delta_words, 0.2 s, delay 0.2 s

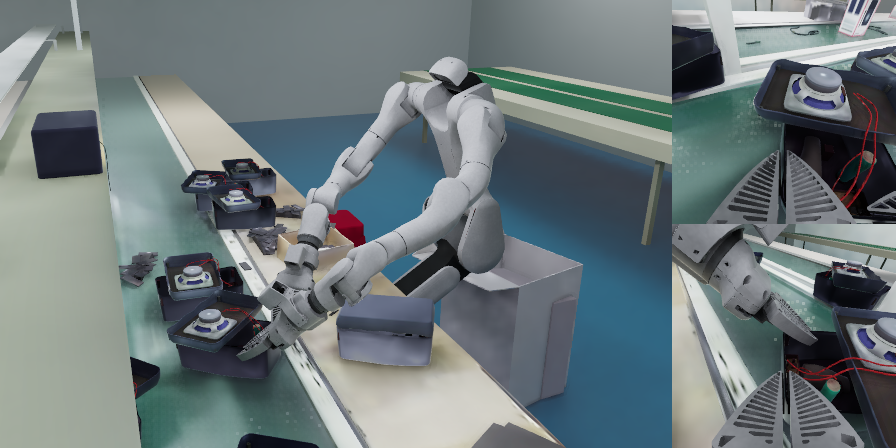R -141 794 1407, -26 59 -76, -96 -8 27, 6. L -214 805 1322, -72 66 22, 20 -10 97, 6. Camera 869, 0 34 94, 100 0 0

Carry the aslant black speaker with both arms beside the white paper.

R up 8 close 6 L right 1 up 7 near 2 tipaway 0 close 6
